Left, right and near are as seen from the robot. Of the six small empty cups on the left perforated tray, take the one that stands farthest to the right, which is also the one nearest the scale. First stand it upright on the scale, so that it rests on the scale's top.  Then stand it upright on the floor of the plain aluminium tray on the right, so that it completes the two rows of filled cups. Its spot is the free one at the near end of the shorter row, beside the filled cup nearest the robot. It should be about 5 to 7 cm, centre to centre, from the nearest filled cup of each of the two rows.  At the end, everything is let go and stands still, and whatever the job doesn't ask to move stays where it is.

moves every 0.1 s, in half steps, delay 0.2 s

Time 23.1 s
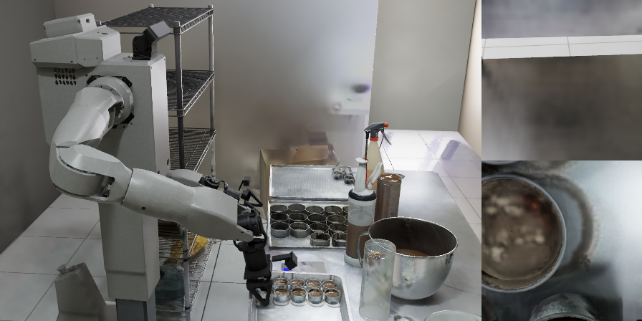C520 R515718569523597499492501400056e402628556 L520741755591538484483498401089e363710775 E500551

hold
R506492497
R512482496
R514460496
R518440497499500496500
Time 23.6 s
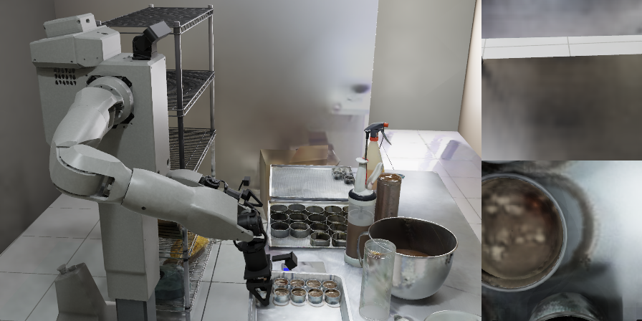C520 R515717569522597499492501400056e402627556 L520741755591538484483498401089e363710775 E500551

R504412501498500488500
R493386507498500478500e432478491
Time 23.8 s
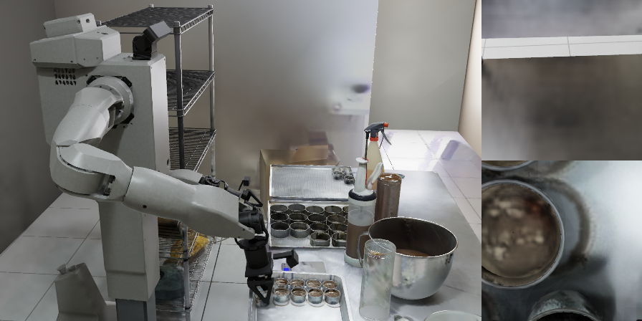C520 R516716568522598499492501400056e403627556 L520741755591538484483498401089e363710775 E500551

R473400508500500472534
R453442499498502476534
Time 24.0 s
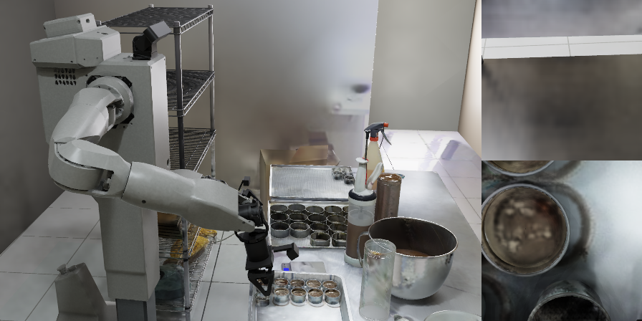C520 R517707570526597498493500400056e400624556 L520741755591538484483498401089e363710775 E500551

R447476500497502482522
R462476506499502482500
